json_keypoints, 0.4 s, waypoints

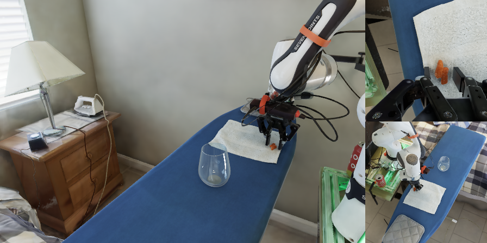R 254 -187 3, -1 0 -100, 97 -22 -1, 40. Camera 192 590 429, 43 -80 -43, -88 -47 -1
{"arm": {"points": [254.5, -186.7, 122.7, 224.2, -180.4, 2.8, 283.0, -193.9, 2.5]}}

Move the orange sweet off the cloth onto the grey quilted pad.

{"arm": {"points": [254.4, -187.0, 122.7, 243.6, -185.0, 2.7, 263.5, -189.5, 2.6]}}
